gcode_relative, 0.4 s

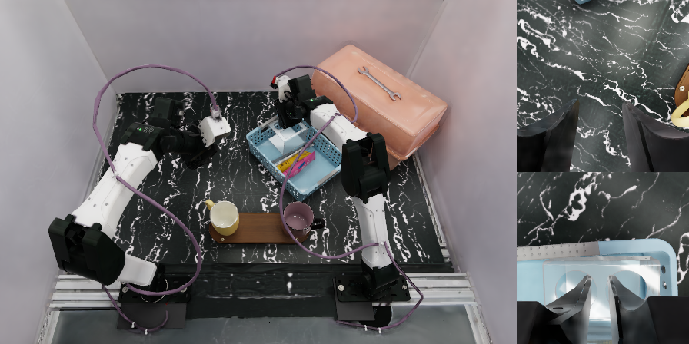R 545 -73 85, 57 40 -72, 57 -82 -1, 17. L 323 159 216, 40 -56 -72, -90 -38 -21, 41. Camera -170 15 943, 51 0 -86, 0 -100 0

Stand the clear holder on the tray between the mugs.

T1 G91 G1 X-24.5 Y-4.5 Z55.5 A-0.1 B0.0 C0.1 S0.0
T2 G91 G1 X0.0 Y0.0 Z0.0 A0.0 B0.0 C0.0 S41.8
